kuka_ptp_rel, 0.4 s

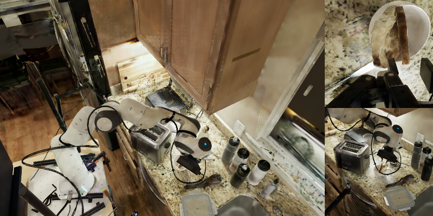R joints 14 40 -43 -90 47 106 -80, 639 -144 156, -3 34 -94, -60 75 29, 32. Camera 258 -706 1340, 24 63 -74, 93 -36 0

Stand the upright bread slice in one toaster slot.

PTP_REL {A1 -0.56, A2 -0.21, A3 0.79, A4 0.10, A5 -0.46, A6 0.22, A7 0.23}
GRIP(32.7)
